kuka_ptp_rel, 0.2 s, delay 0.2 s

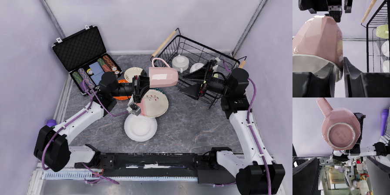R joints 2 59 52 5 -65 90, 239 -119 383, 37 93 -2, -4 -1 -100, 84. L joints -31 74 50 26 59 87, 269 -3 347, 0 -100 2, -3 -2 -100, 10. Camera -154 7 969, 49 3 -87, 2 -100 -3

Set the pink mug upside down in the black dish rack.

R: PTP_REL {A1 3.62, A2 2.69, A3 1.39, A4 0.89, A5 3.06, A6 -0.04}
R: GRIP(84.6)
L: GRIP(0.0)
